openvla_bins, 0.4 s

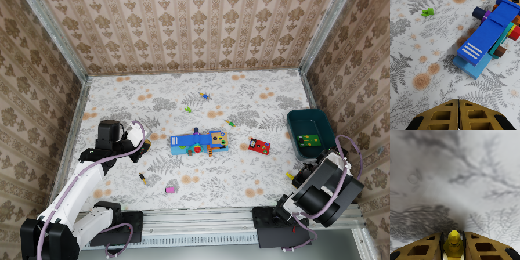R 410 205 935, -13 41 90, -70 61 -37, 18. L -179 50 885, 56 -12 82, 69 62 -37, 0. Camera 939, -2 -49 -87

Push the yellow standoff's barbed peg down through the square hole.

112 82 96 140 141 114 12 128 128 128 128 128 128 0
